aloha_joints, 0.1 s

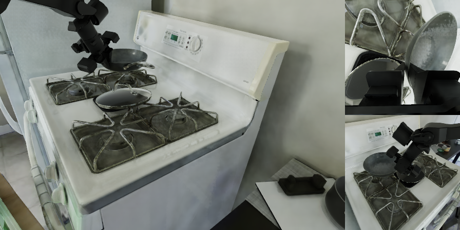R joints 29 127 113 -45 2 -88, 487 260 117, 45 22 -86, 78 38 50, 4. Camera 197 -517 394, 54 66 -52, 80 -60 6
[0.502, 2.217, 1.964, -0.792, 0.027, -1.527, 0.05]

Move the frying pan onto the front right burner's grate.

[0.503, 2.215, 1.969, -0.795, 0.018, -1.536, 0.00]
